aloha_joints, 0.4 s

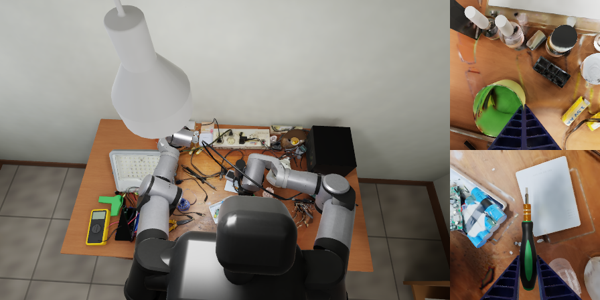R joints -73 -37 71 -99 -68 82 -75, 340 -49 90, 5 8 -100, 90 -45 1, 22. L joints -63 23 -15 -33 20 68 67, 565 300 45, 31 19 -93, 24 -96 -12, 2. Camera -20 29 1246, 44 3 -90, 6 -100 0
[-1.093, 0.410, -0.262, -0.572, 0.350, 1.193, 1.162, 0.02, -1.272, -0.639, 1.231, -1.729, -1.186, 1.440, -1.311, 0.21]

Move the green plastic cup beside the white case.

[-1.076, 0.441, -0.256, -0.694, 0.352, 1.291, 1.149, 0.00, -1.334, -0.482, 1.257, -1.374, -1.235, 1.387, -1.677, 0.00]
